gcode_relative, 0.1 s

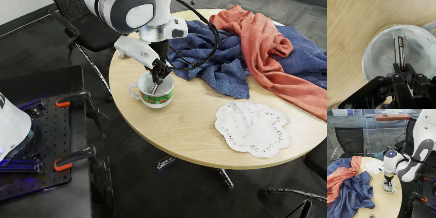R 446 96 95, 0 -1 -100, -53 85 -1, 15. Camera 322 -432 606, 16 61 -78, 96 -29 -2

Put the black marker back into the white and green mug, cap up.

G91 G1 X0.1 Y-0.1 Z-0.9 A0.0 B0.0 C0.0 S0.0
